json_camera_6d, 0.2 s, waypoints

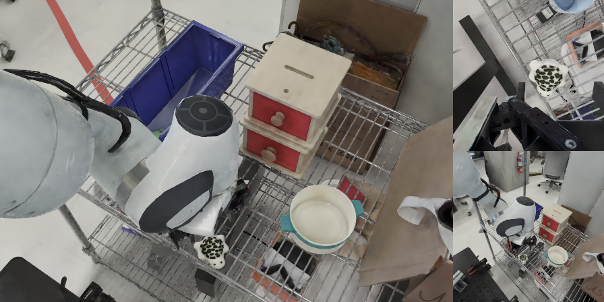R -29 137 884, -1 53 85, 87 -41 27, 76. Camera 907, 0 -53 -85
{"arm": {"position": [-0.029, 0.137, 0.884], "rotation": [-0.492, -0.742, 0.454, 0.870, -0.415, 0.266], "gripper": 0.076}}

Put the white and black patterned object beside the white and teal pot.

{"arm": {"position": [-0.027, 0.141, 0.879], "rotation": [-0.449, -0.758, 0.473, 0.893, -0.378, 0.242], "gripper": 0.076}}
